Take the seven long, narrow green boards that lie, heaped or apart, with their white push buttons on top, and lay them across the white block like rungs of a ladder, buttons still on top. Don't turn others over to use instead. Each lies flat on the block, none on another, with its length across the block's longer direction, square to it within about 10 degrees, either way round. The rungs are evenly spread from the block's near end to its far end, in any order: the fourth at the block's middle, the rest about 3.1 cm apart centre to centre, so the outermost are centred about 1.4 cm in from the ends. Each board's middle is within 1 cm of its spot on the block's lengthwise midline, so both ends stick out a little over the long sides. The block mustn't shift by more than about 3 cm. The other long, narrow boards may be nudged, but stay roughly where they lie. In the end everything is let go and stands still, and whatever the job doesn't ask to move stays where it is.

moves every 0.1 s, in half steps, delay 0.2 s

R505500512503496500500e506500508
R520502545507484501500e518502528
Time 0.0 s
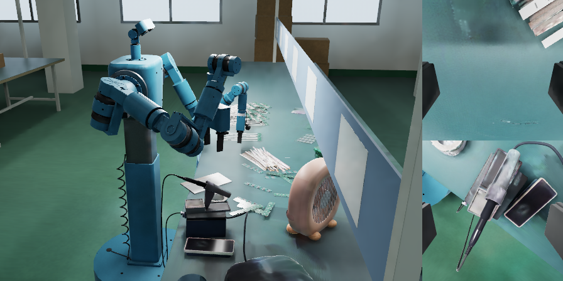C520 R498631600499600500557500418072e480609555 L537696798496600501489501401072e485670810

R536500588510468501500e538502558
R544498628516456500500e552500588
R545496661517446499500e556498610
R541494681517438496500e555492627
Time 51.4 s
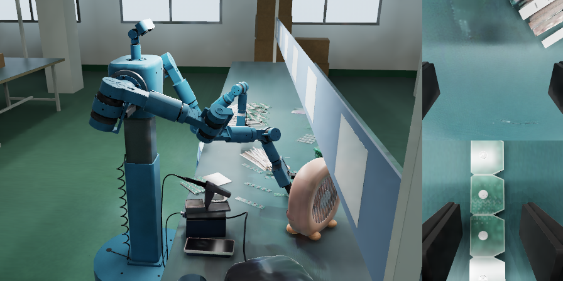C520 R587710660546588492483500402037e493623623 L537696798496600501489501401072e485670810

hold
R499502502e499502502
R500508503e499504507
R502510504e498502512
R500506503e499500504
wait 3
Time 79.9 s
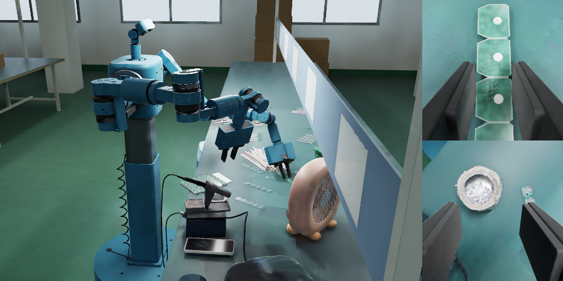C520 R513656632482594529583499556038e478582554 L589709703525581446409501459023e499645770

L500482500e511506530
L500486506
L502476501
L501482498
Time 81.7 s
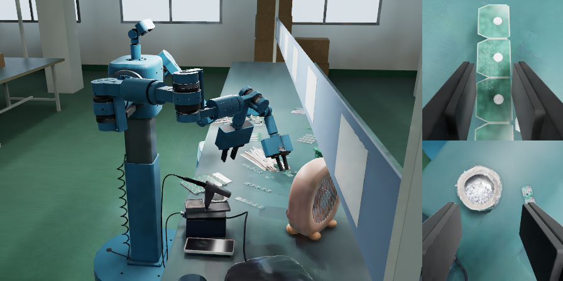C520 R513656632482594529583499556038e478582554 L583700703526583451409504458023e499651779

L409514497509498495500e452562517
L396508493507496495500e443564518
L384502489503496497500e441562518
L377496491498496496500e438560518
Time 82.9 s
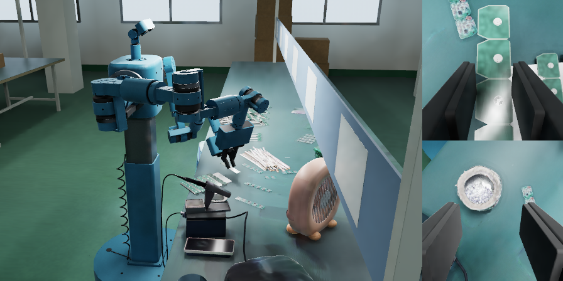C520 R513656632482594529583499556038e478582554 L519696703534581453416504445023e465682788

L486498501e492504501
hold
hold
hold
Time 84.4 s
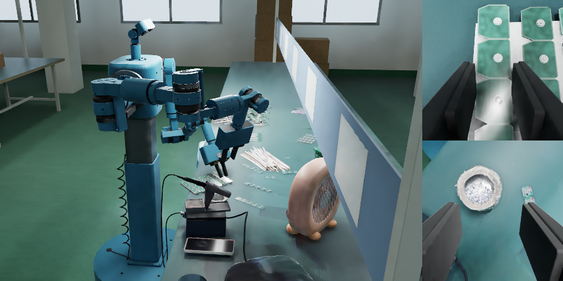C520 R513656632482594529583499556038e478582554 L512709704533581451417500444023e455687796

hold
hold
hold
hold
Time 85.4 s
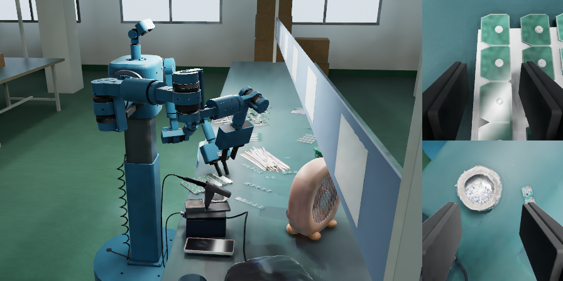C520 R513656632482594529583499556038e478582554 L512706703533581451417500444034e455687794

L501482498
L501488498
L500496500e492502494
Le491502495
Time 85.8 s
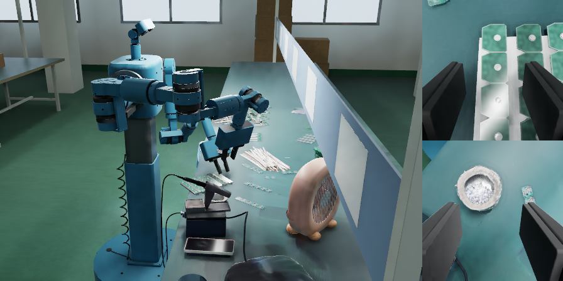C520 R513656632482594529583499556038e478582554 L512703703533581451417500444037e454687790

hold
hold
hold
L497494495500504500500e505498497
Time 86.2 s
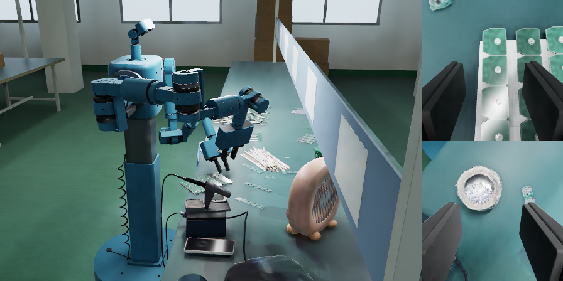C520 R513656632482594529583499556038e478582554 L512702703533581451417500444037e454687789

L487480478502514504500e528488485
L471462463505528507500e556474471
L462440455508540506500e576460459
L452428457510548506500e588446451
L446420468513554503500e589436450
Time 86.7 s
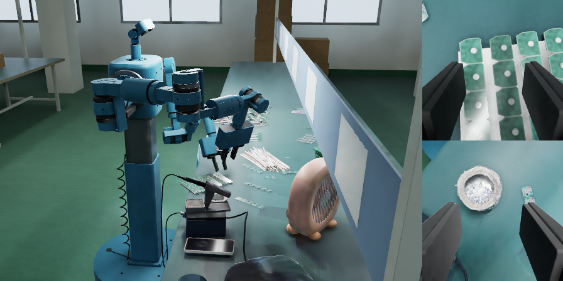C520 R513656632482594529583499556038e478582554 L507697698522583449410498457037e461683785

L445422482514554499500e582432452
L453430494514550496500e570434457
L463444503514540496500e552444466
L481464505508524496500e532464477
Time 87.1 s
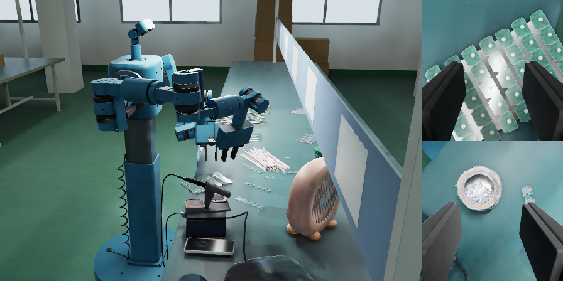C520 R513656632482594529583499556038e478582554 L495682693501589454400498495037e478671775

L494486500503510497500e512486492
hold
hold
hold
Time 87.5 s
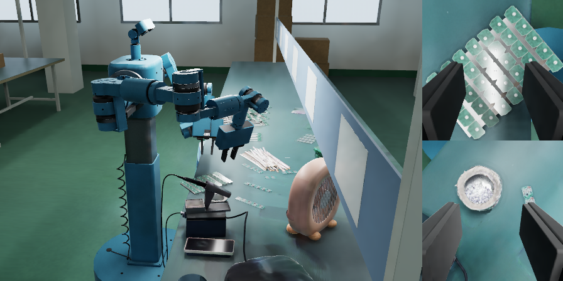C520 R513656632482594529583499556038e478582554 L491676693496591459401500510037e485664771

hold
hold
hold
hold
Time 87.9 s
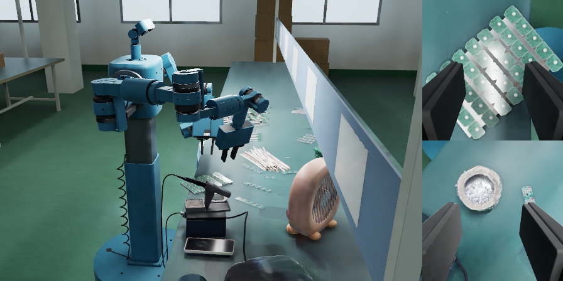C520 R513656632482594529583499556038e478582554 L491676693496591459401500510037e485664771

hold
hold
hold
hold
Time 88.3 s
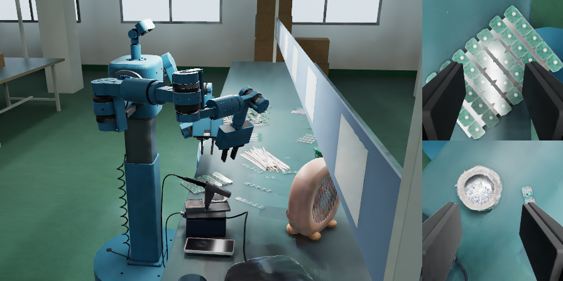C520 R513656632482594529583499556038e478582554 L491676693496591459401500510037e485664771

hold
hold
hold
hold
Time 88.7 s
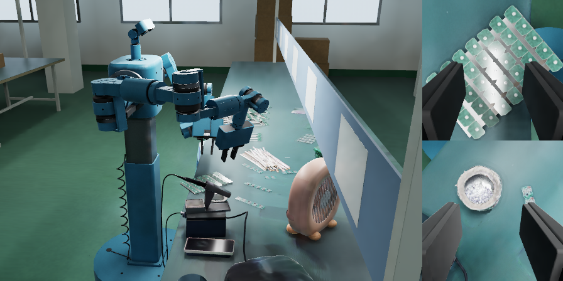C520 R513656632482594529583499556038e478582554 L491676693496591459401500510037e485664771

done
